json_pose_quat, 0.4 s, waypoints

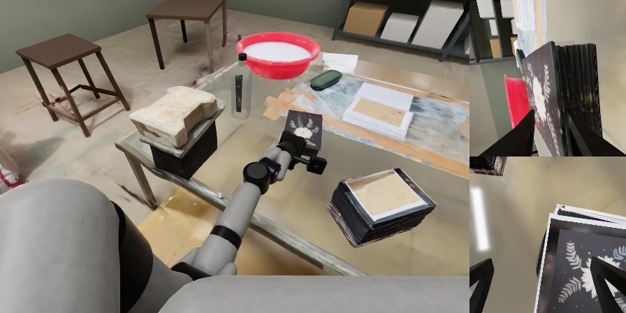R 238 -522 140, 49 22 -84, 40 -92 -1, 88. L 604 -139 71, 74 -58 -34, -27 21 -94, 29. Base. Camera 65 60 561, 70 0 -71, 0 -100 0
{"right": {"position": [0.238, -0.522, 0.140], "rotation": [0.060, -0.940, -0.197, -0.273], "gripper": 0.088}, "left": {"position": [0.604, -0.139, 0.071], "rotation": [0.249, -0.356, 0.738, -0.516], "gripper": 0.029}, "base": [0.000, 0.000, 0.000]}

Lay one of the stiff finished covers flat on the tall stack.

{"right": {"rotation": [0.061, -0.940, -0.197, -0.273], "gripper": 0.089}, "left": {"position": [0.604, -0.140, 0.059], "rotation": [0.289, -0.325, 0.667, -0.605], "gripper": 0.013}}
